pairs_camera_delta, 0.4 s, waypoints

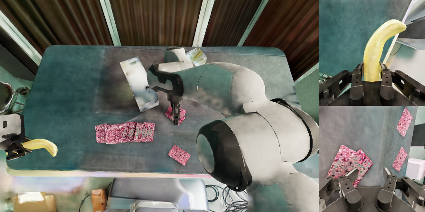R 76 59 880, 5 86 51, 4 51 -86, 60. L -504 150 697, 0 42 91, 34 85 -40, 35. Camera 856, 0 -41 -91

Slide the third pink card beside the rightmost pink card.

R: position x=+62 y=+39 z=-14 rotation rx=+0.4 ry=-4.6 rz=-7.4 grip=+1 | L: position x=+0 y=+0 z=+0 rotation rx=+0.1 ry=+0.0 rz=+0.0 grip=-1
